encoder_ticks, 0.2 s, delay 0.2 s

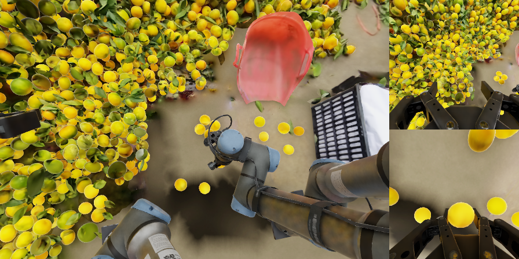R joints -30 -109 -143 -27 97 35, 243 -101 101, -19 -8 -98, 39 -92 0, 50. L joints -46 -55 -110 -84 70 41, 380 378 606, 49 -2 -87, -2 -100 0, 88. Camera 239 94 958, 20 -11 -97, -16 -98 8
1703,803,418,1745,3151,2450,50,1528,1426,799,1087,2840,2515,88

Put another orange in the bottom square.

1649,607,607,1862,3072,2554,11,1528,1426,799,1087,2840,2515,88
